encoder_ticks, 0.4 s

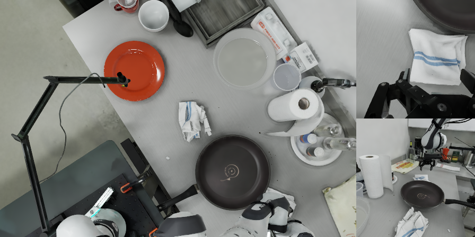R joints -18 46 -14 -104 16 150 20, 542 -343 120, 0 -2 -100, 88 47 -1, 85. Camera 411 138 1473, 3 4 -100, 83 -56 0
1842,2574,1885,869,2229,3750,2274,85

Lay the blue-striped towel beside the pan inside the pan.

1840,2597,1889,901,2251,3728,2250,85
